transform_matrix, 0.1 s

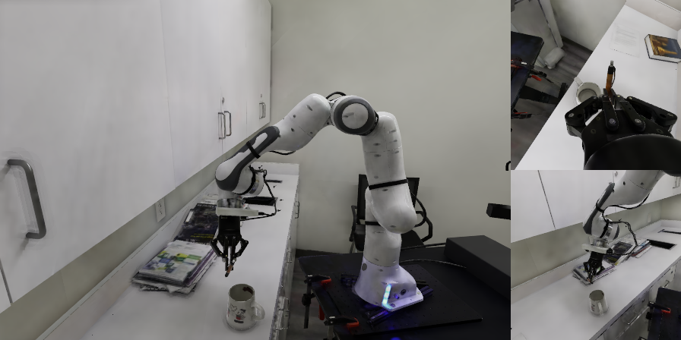R 518 -29 195, 7 64 -76, 98 8 16, 11. Camera 566 758 745, -16 -95 -28, -99 17 0
matrix: -0.158 0.985 0.071 0.518 0.763 0.076 0.642 -0.029 0.627 0.156 -0.764 0.195; gripper: 0.011

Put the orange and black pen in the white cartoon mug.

matrix: 0.092 0.985 0.149 0.491 0.693 -0.171 0.701 -0.009 0.715 0.039 -0.698 0.200; gripper: 0.000
